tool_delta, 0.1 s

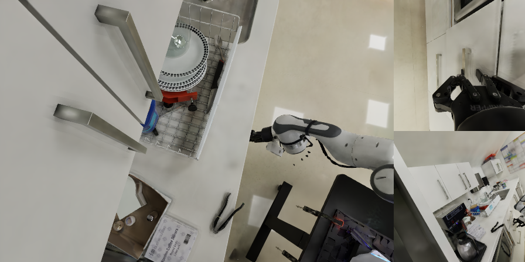R 255 1194 202, -74 67 -6, -67 -72 14, 41. Camera 938, 0 98 20, 100 0 0

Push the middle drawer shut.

R497495519501500504501
